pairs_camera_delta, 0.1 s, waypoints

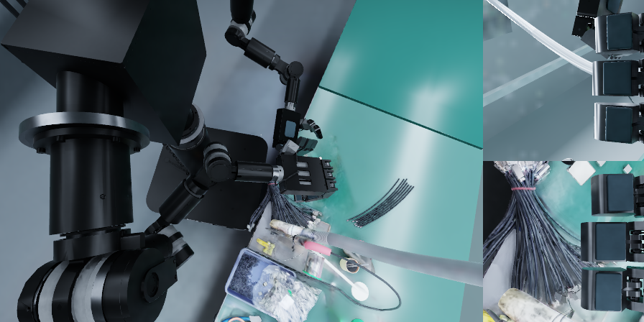R 171 50 742, -25 33 91, -77 -63 2, 12, tips -112 -70 126, -94 -92 117, -66 -105 116, -44 -123 112. L 275 -74 824, 64 13 -75, -58 72 -37, 26, tips -112 68 129, -97 98 126, -75 118 127, -51 135 118. Base. Camera 920, 0 -32 -95

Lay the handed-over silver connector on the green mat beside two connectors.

R: position x=+73 y=-57 z=+14 rotation rx=-0.9 ry=-7.1 rz=+6.5 grip=-1 thumb thumb_x=+0 thumb_y=+0 thumb_z=+0 index index_x=+0 index_y=+0 index_z=+2 middle middle_x=+0 middle_y=+0 middle_z=+0 ring ring_x=+1 ring_y=+1 ring_z=+0 | L: position x=-5 y=+38 z=-14 rotation rx=+1.6 ry=+9.2 rz=+0.0 grip=-1 thumb thumb_x=+0 thumb_y=+0 thumb_z=+0 index index_x=+1 index_y=-1 index_z=+0 middle middle_x=+0 middle_y=-1 middle_z=+0 ring ring_x=+0 ring_y=-1 ring_z=+0 | base forward=+0 left=+0 turn_left=+0.0
